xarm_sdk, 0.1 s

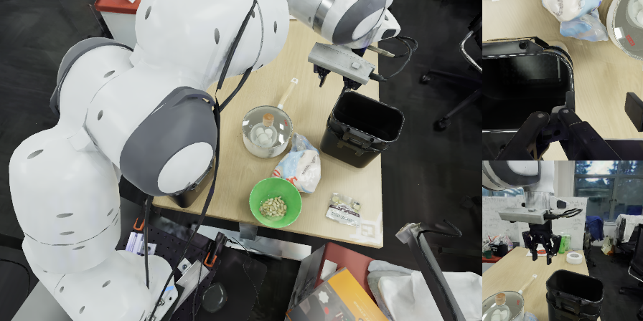R 635 -272 287, 1 -2 -100, 15 99 -2, 56. Camera 74 -262 885, 40 19 -90, 41 -91 -1
arm.set_servo_cartesian([635.3, -272.0, 287.5, -179.1, 0.4, 171.3])
arm.set_gripper_position(541)

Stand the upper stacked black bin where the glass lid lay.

arm.set_servo_cartesian([647.6, -291.6, 280.3, -177.1, -0.3, 173.8])
arm.set_gripper_position(536)
